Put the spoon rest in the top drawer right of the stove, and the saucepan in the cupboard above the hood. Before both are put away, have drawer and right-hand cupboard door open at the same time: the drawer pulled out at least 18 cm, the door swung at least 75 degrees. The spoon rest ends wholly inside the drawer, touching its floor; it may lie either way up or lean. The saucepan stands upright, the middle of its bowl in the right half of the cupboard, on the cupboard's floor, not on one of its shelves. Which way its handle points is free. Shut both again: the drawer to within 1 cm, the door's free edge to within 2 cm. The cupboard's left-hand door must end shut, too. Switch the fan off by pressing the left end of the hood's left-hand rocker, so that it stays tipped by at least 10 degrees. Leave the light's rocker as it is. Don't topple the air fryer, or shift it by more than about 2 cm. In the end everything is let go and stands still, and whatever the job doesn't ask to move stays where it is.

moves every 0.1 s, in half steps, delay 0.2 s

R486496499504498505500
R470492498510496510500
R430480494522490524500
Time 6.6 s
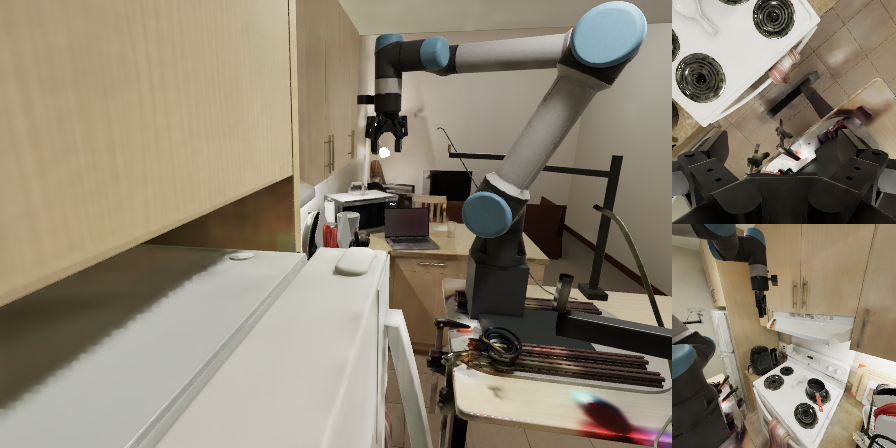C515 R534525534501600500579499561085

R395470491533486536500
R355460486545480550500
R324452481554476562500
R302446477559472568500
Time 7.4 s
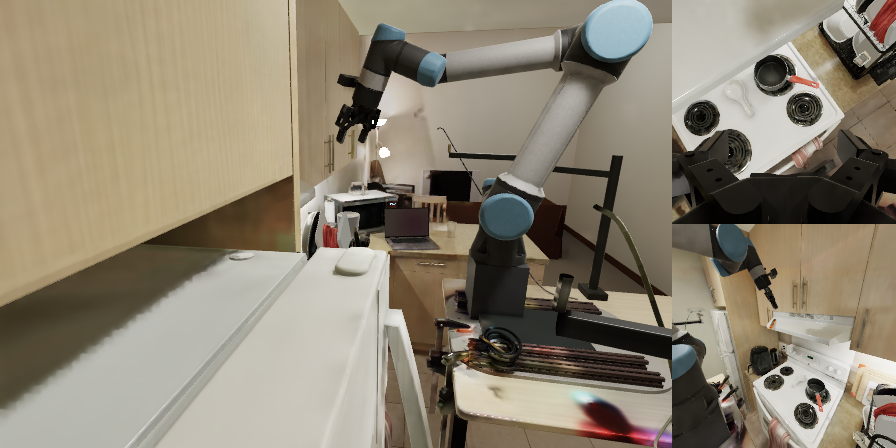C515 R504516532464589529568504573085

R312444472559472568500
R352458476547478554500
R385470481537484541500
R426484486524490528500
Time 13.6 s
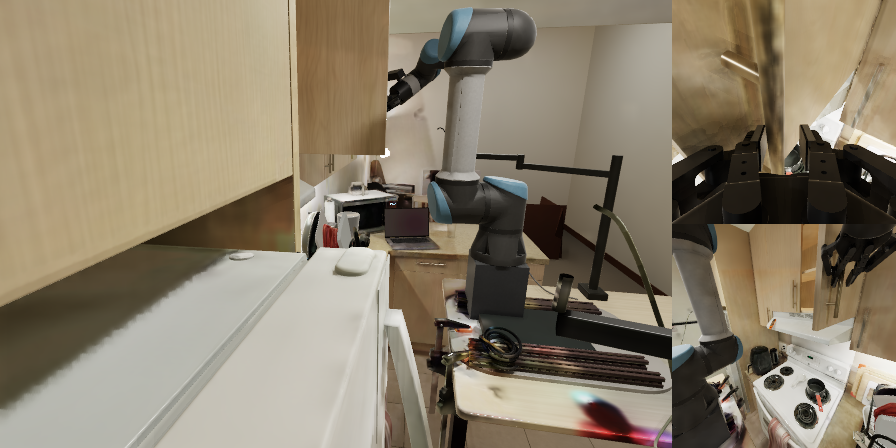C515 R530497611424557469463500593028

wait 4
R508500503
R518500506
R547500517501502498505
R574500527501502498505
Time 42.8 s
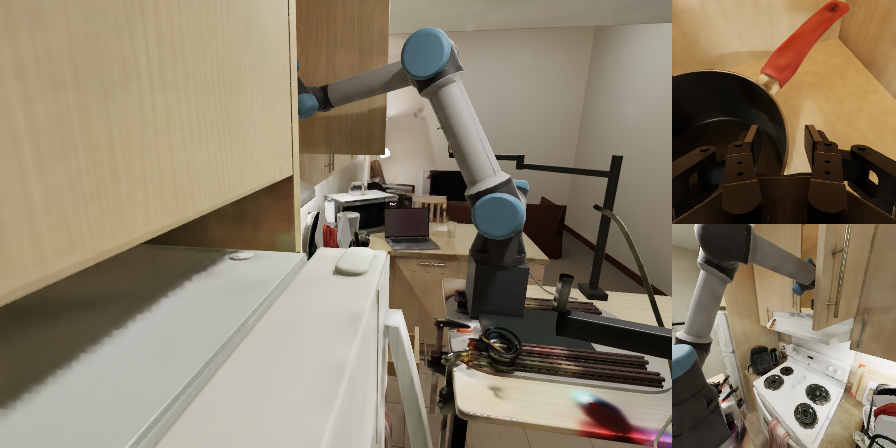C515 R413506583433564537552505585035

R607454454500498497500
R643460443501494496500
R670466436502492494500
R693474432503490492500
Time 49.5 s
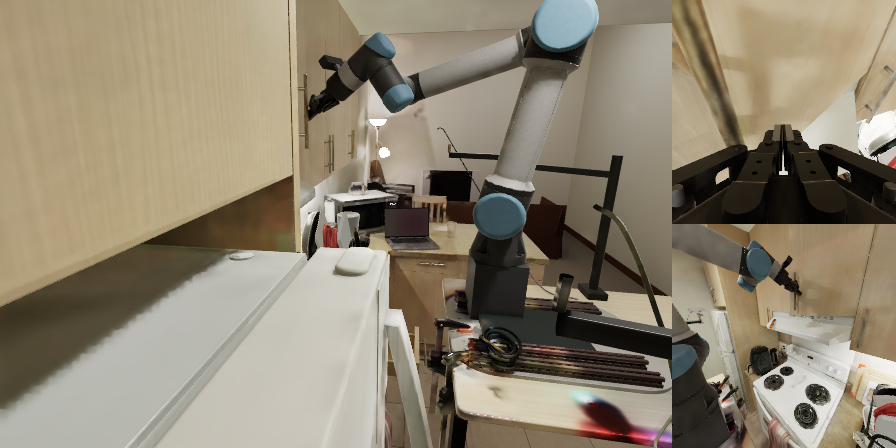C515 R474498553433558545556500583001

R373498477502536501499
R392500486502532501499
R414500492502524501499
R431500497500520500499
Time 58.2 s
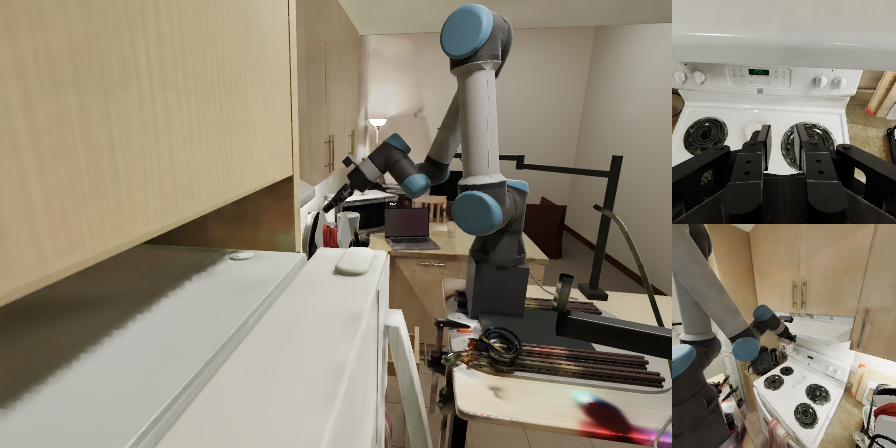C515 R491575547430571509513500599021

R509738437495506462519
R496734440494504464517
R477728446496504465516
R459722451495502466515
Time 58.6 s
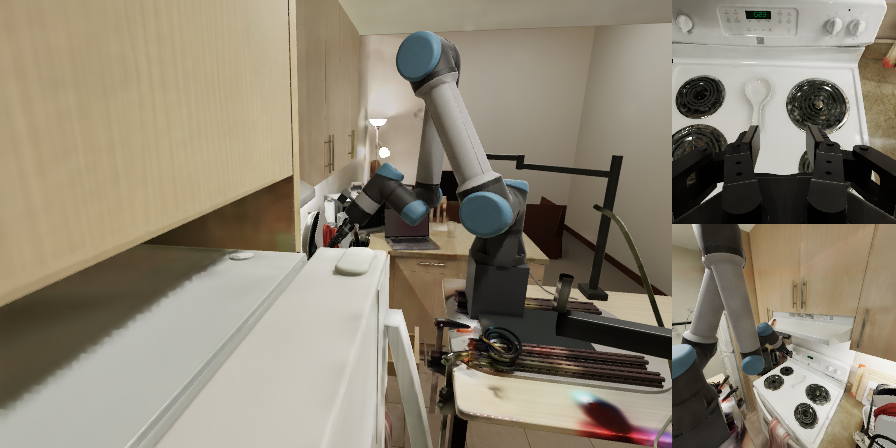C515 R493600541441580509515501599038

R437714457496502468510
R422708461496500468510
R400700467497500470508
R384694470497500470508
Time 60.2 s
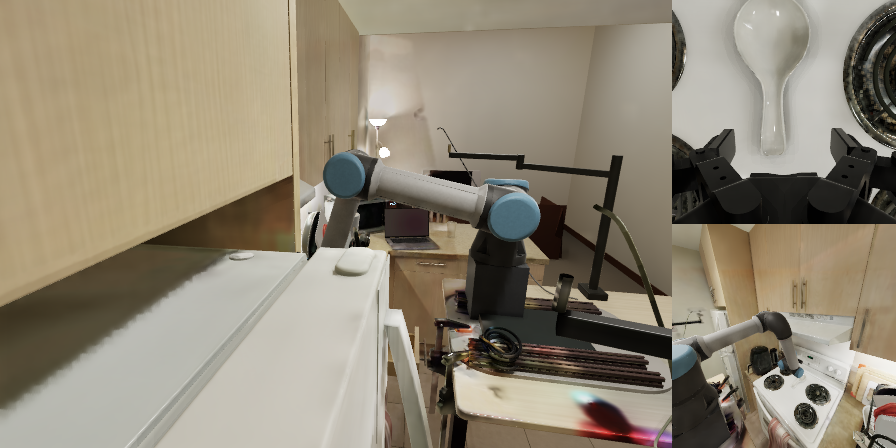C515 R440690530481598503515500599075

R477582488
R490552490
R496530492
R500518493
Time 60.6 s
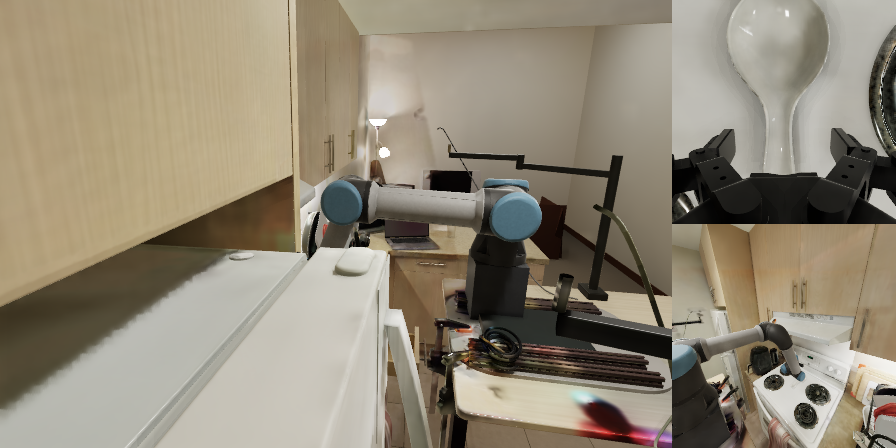C515 R433705529482598502515500599075

R502512494
R502510494
R502508494
R504506495
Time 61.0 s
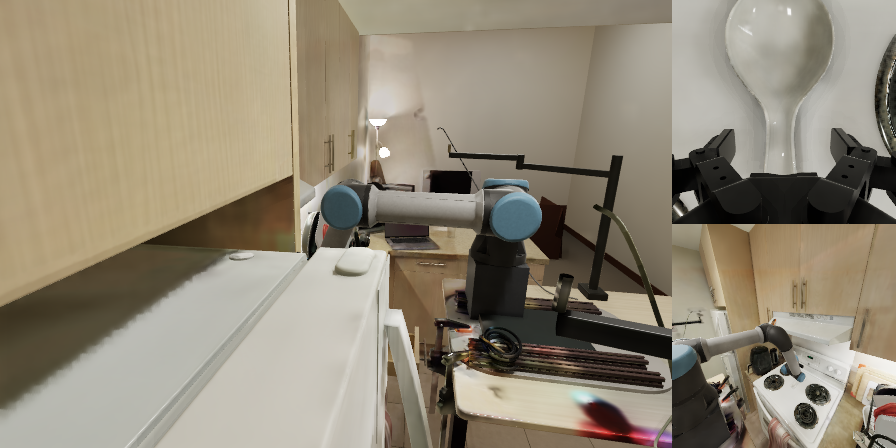C515 R433706528482598502515500599075

R502504497
hold
hold
hold
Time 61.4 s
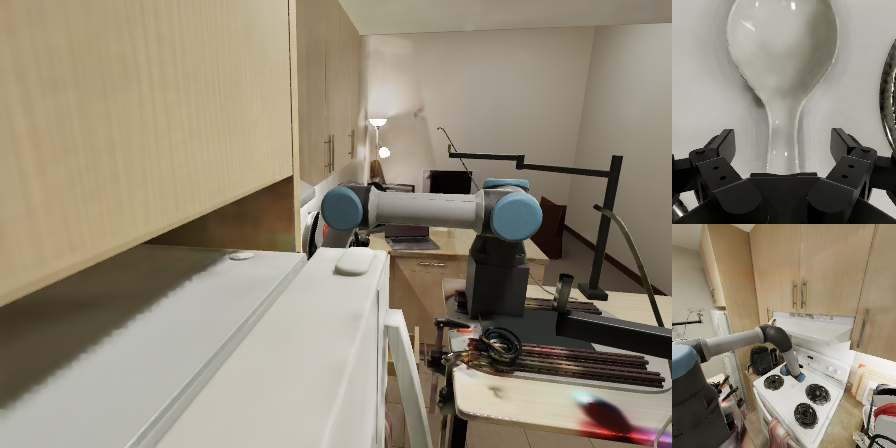C515 R433708528483598502515500599075

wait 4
R499504502
R498508503
R495522504500502500494
R492536504500504500494
R492546504500504500489
R492554504500504500489
R493548503500502500493
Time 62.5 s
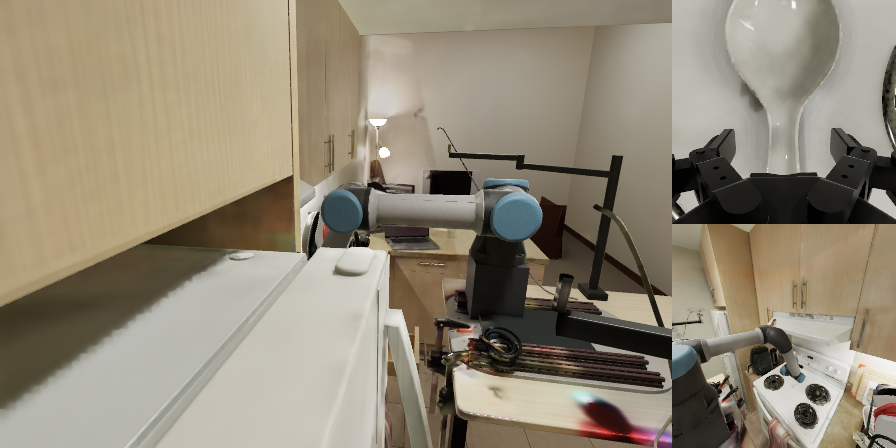C515 R433710528483598503516500599069

R495540504500500500493
R496530502
R499520502
R500514500501500498460
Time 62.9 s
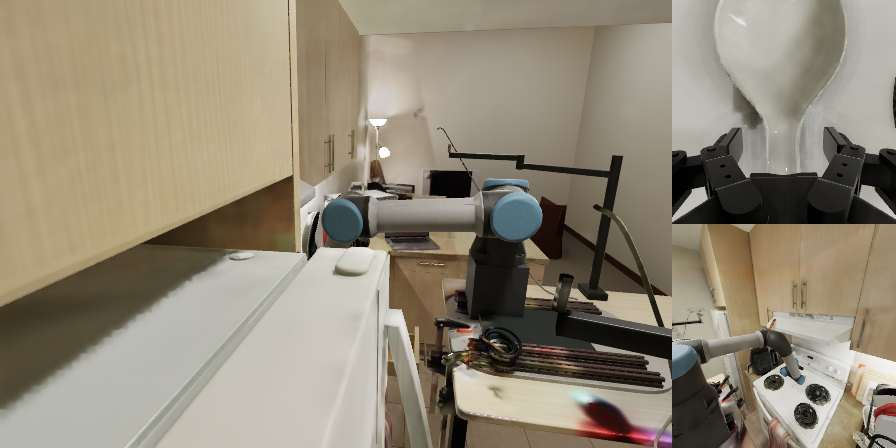C515 R432715528482598503516500599063

R502510501501500498460
R502508501501500498460
R503506500500500500460
R501506498498500499460
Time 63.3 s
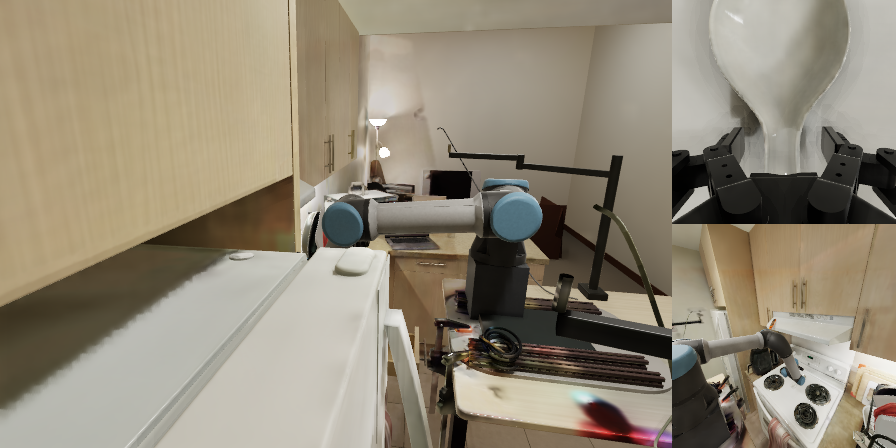C515 R431716528482598503516500599054

R501504498498500499467
R501504498498500499472
R504504498500500500472
R504504498500500500472
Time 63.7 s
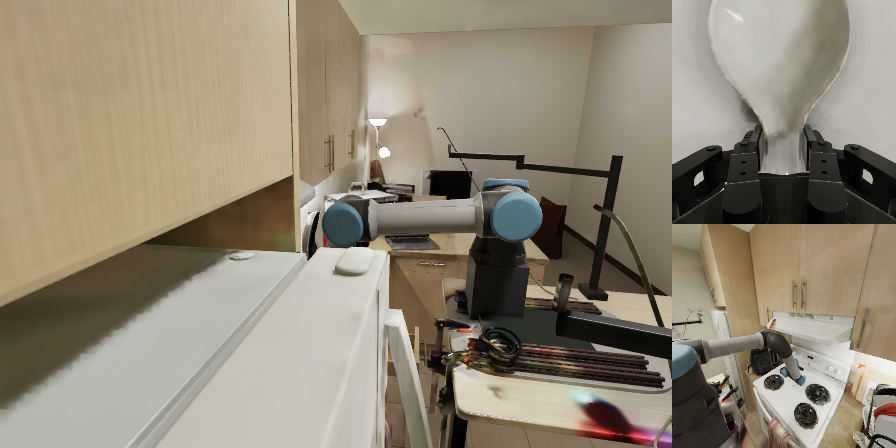C515 R431717528482598503516500599029

R506504499
R504492501
R506480502
R507446507
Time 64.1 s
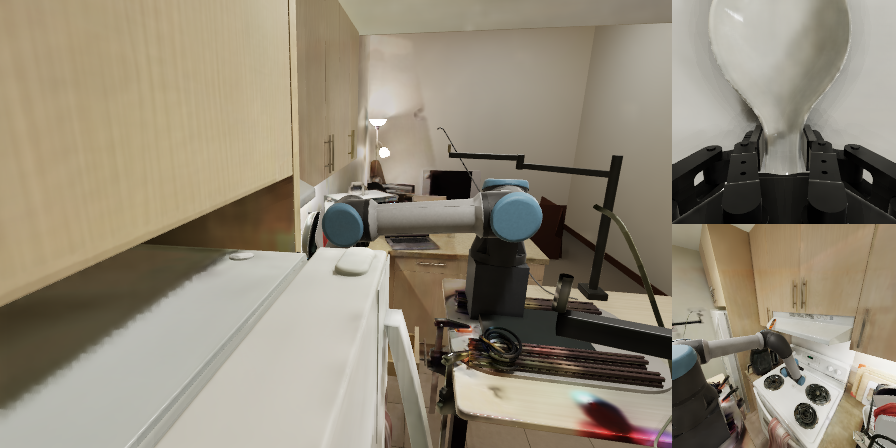C515 R431717528482598503516500599029

R508414513
R525394540500506500490
R543388563500512500490
R577410595500522500490
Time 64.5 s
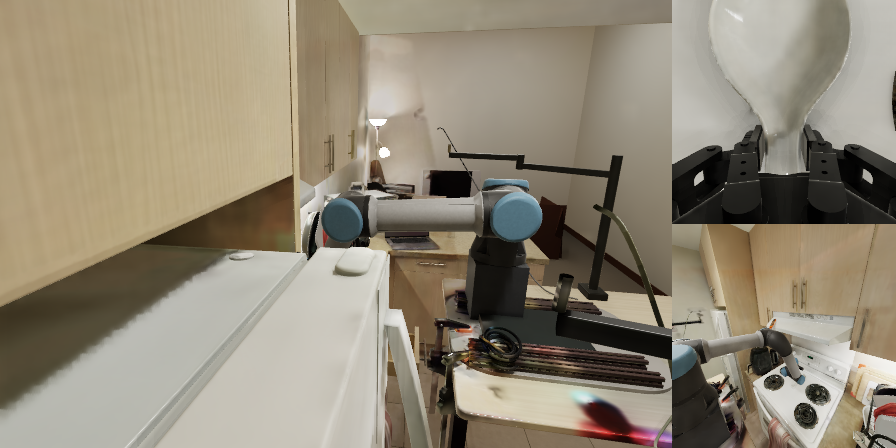C515 R433713528483599503516500599029

R603436620500530503490
R628460640500536503490
R645478655500540503490
R653486663500542503490
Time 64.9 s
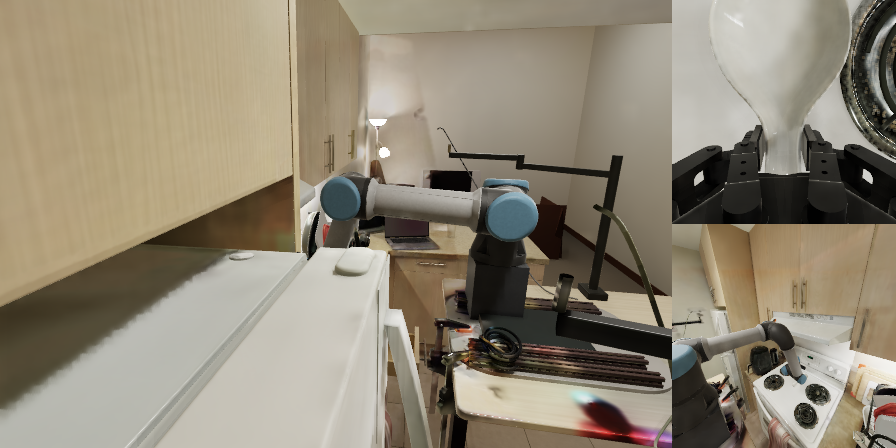C515 R443703540484599504525500597029

R660492668502544501490
R661492669502544501490
R663494670502544501490
R665494672502544501490
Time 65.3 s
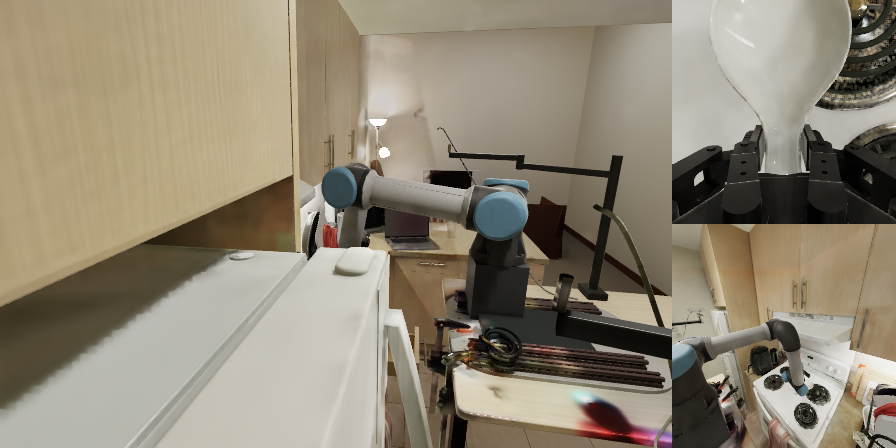C515 R459703556485599506539500592029

R665494672502544501490
R666496670502544501490
R666496670502544501490
R670500668502544501490
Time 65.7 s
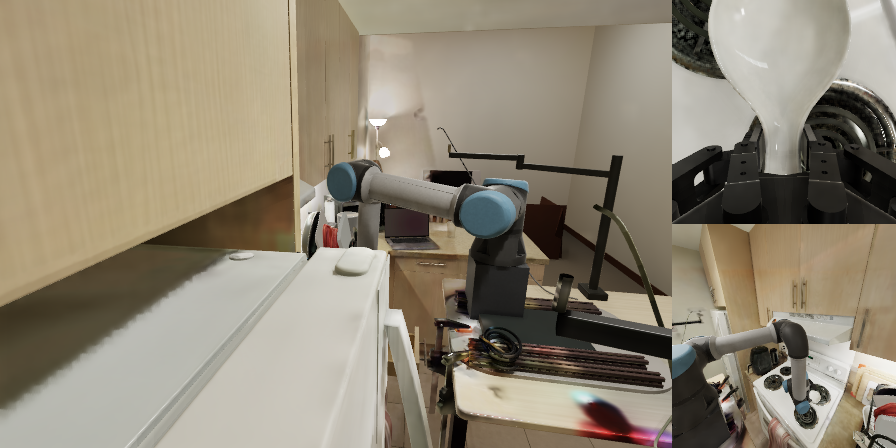C515 R479703576486599509555500583029

R673504663502544501490
R679510655500542503490
R684514648499540502490
R690520640499538502490
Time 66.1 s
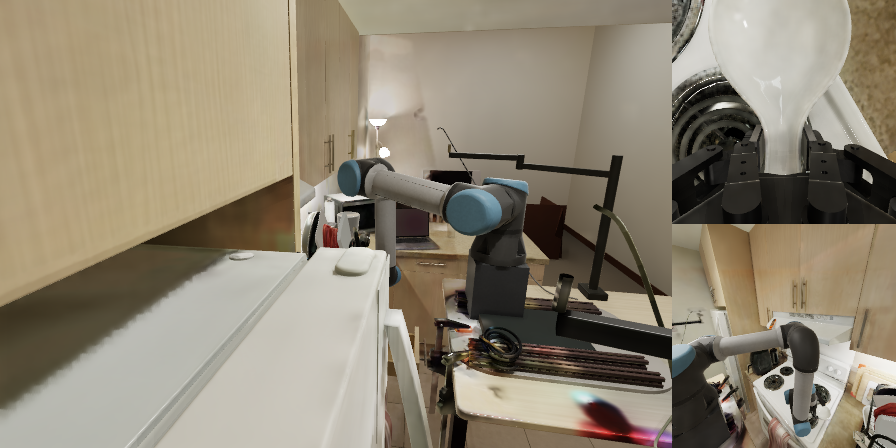C515 R499704596488599512569500572029

R693524635500536500490
R698530626500534500490
R702534620500534500490
R703536613500532500490
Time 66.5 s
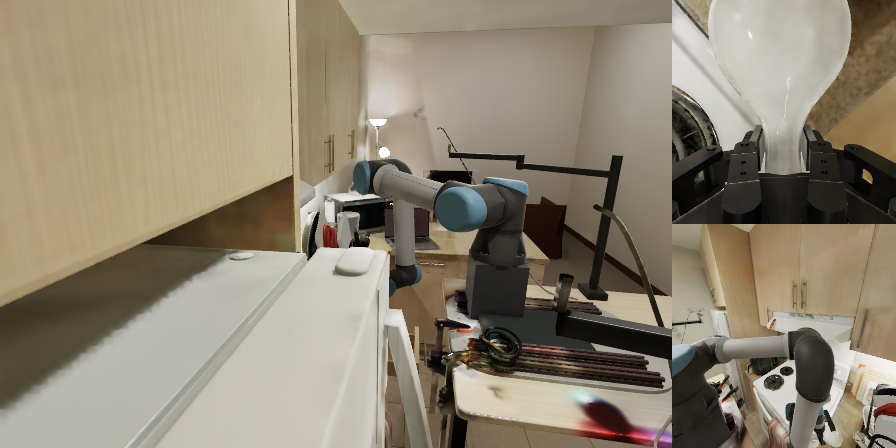C515 R524706615490599514581500559028

R700538609500530500490
R685564595502526501490
R669588581502524501490
R630616555502518501490
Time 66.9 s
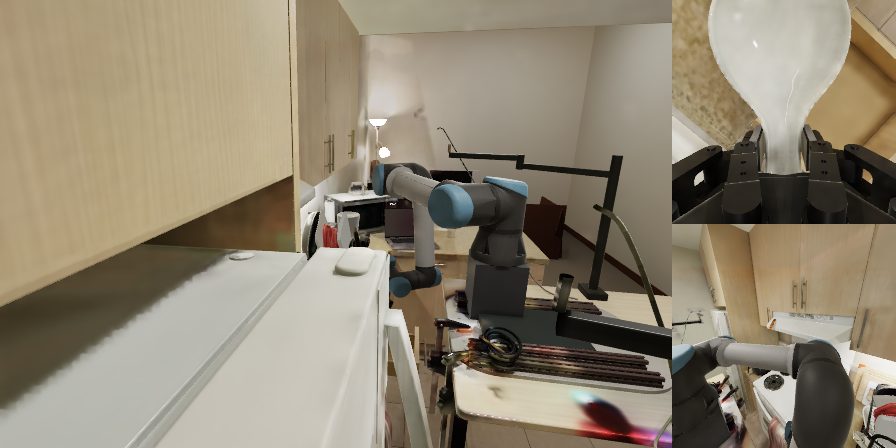C515 R545711627492599515587500549028

R598638532502512501490
R565628515502506501490
R542610506
R525574503
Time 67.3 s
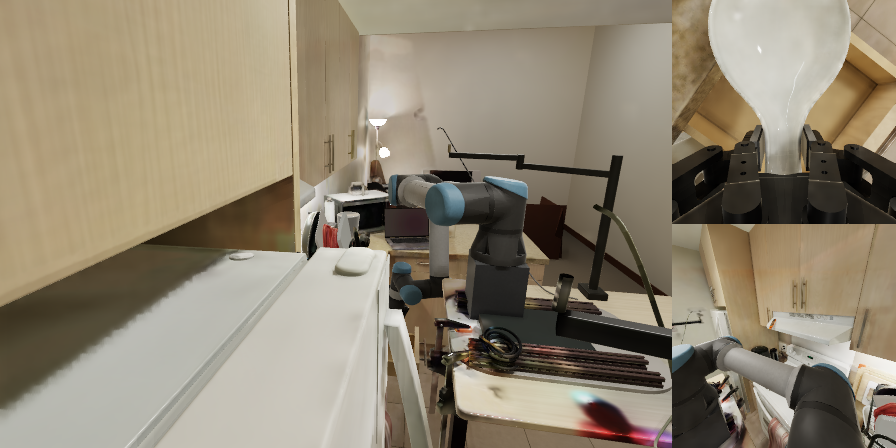C515 R561723634493599515591500542028

R513544502
R508522503
R505510504
R503502502
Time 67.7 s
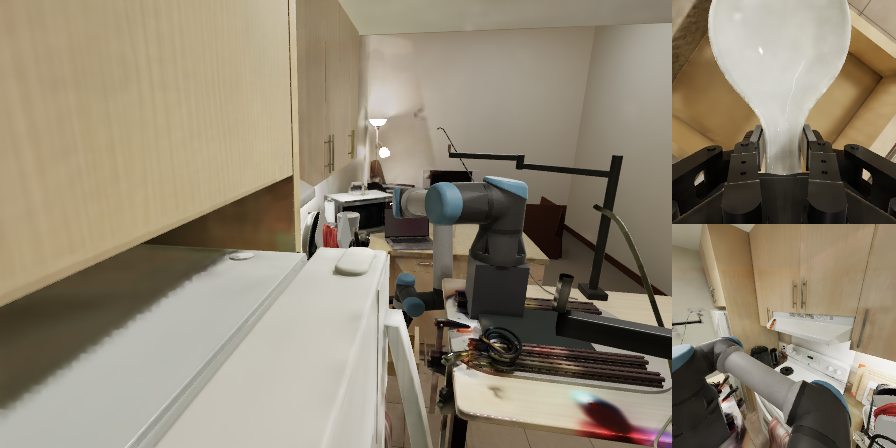C515 R565734634493598516591500542028

hold
R502496501
R499496502
R500496500
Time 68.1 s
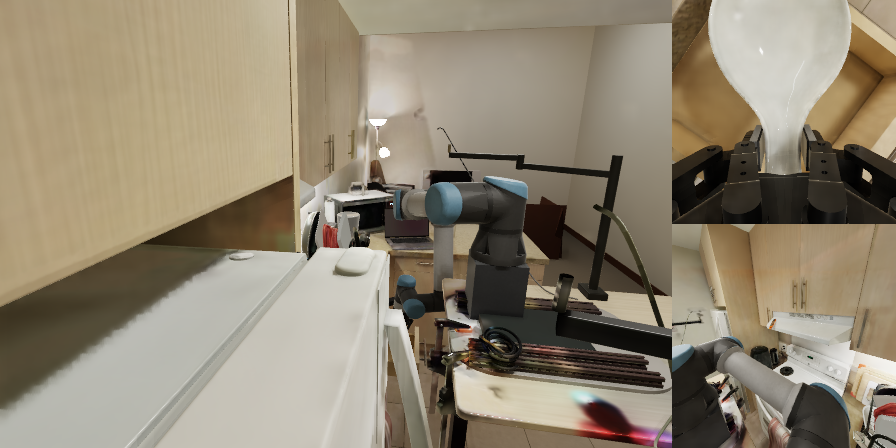C515 R566736635492598516591500541028

R500496500
R499496502
R499496502
R498496503
R498498503
hold
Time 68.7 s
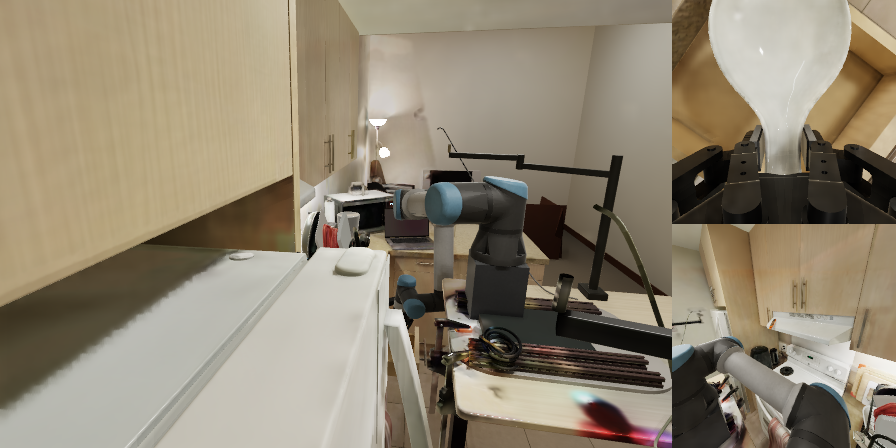C515 R566735634492598516591500541028

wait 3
R499508502
R500516500
R500540500
R501564496
R500590493
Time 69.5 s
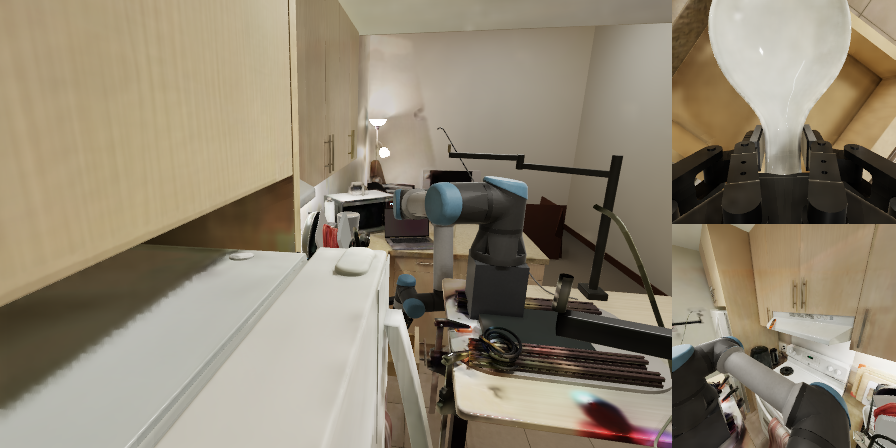C515 R565735635492598517591500541028

R500610493
R500616490
R500616490
R500598490
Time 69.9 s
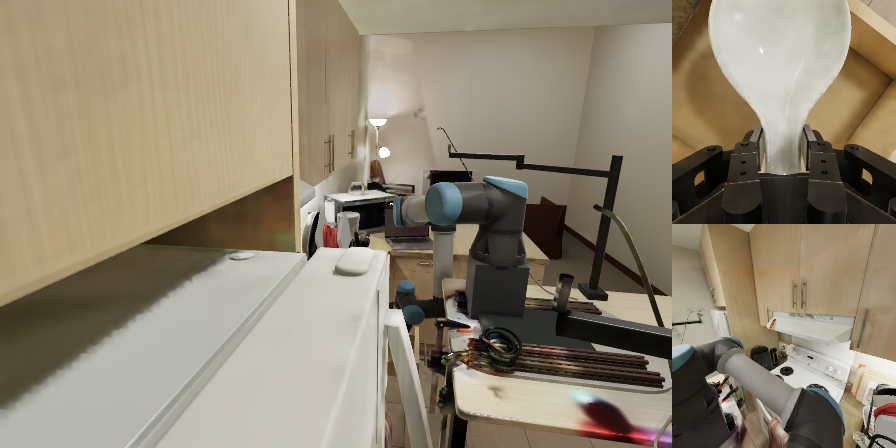C515 R565744636492598517591500541028

R501582488
R501560488
R501544488
R501530488
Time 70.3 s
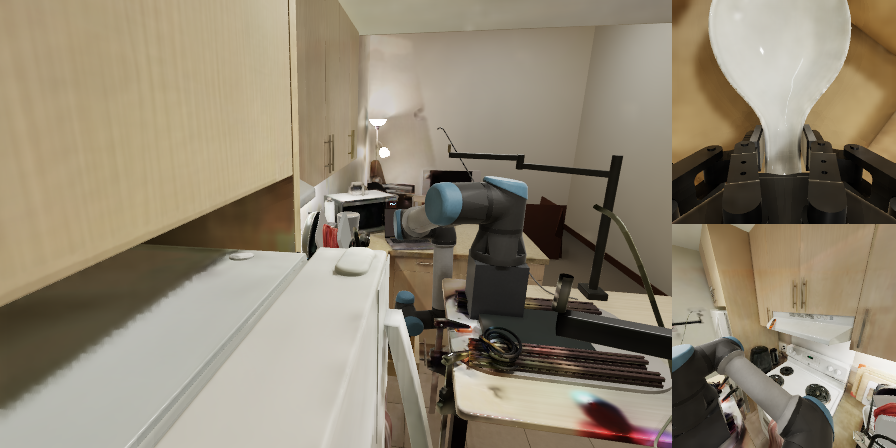C515 R565756636492598517591500541028

R501520488
R503514490
R503510490
R503508490
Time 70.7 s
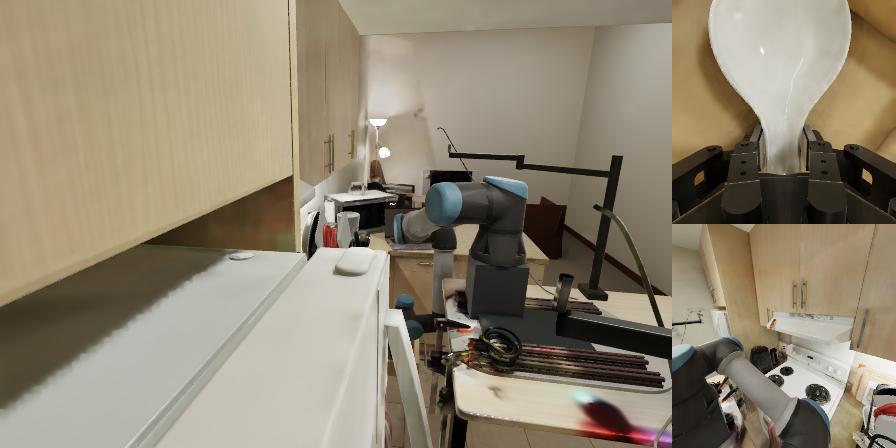C515 R565759636492598517591500541028

R501506491
R502502494
hold
hold
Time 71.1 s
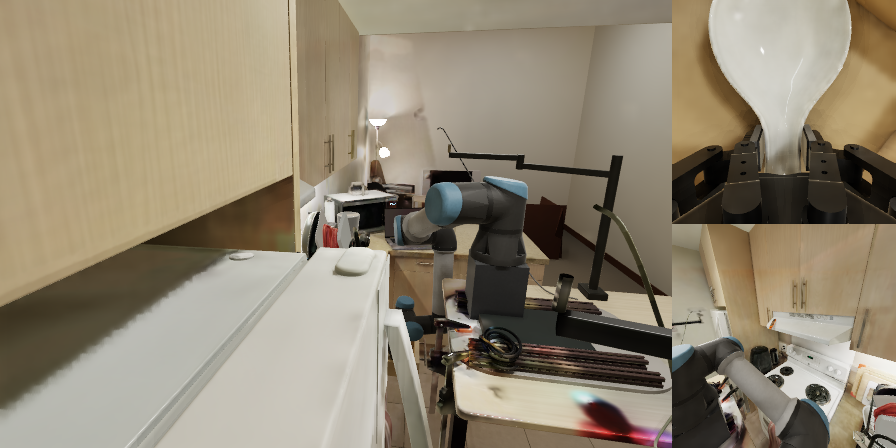C515 R565760635492598516591500541028

hold
hold
R500498503
R499498504
R501498506
R501498506
R501498506
R499498504
R499498504
R499498504
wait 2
R499498502500500500515
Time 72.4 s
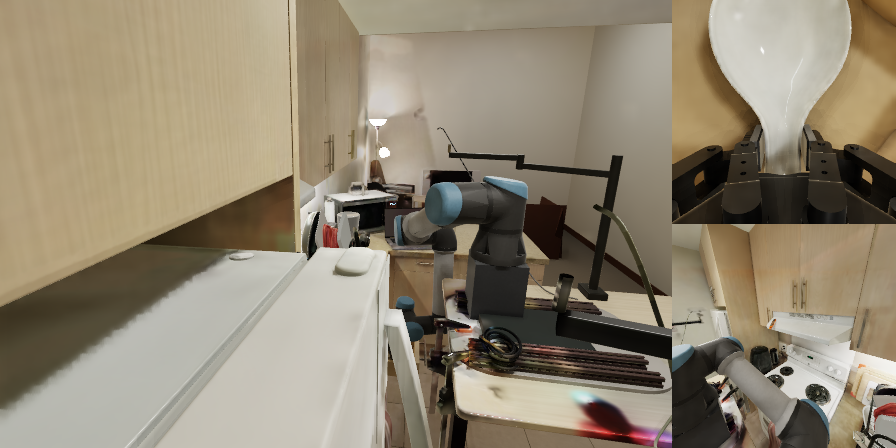C515 R565760634492598516591500541028

R500498500500500500515
R500498500498500499515
R500496497498500499515
R501486498498500499509
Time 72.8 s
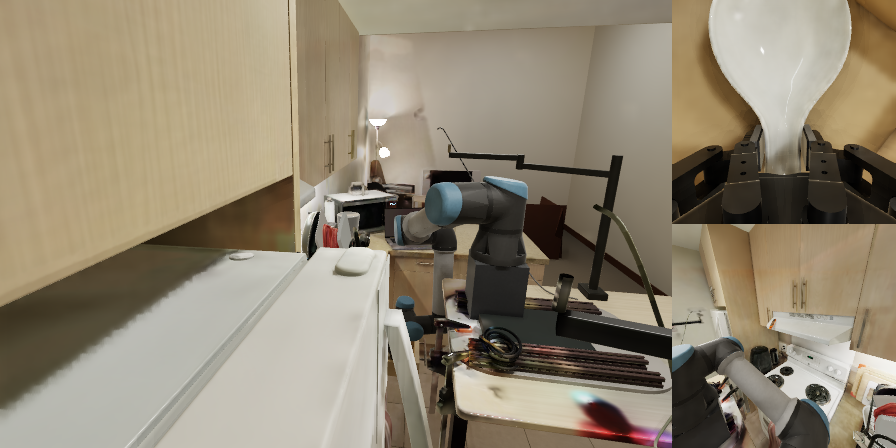C515 R565760635492598516591500541031

R501474496
R502442497
R504412498
R513382499502496501500
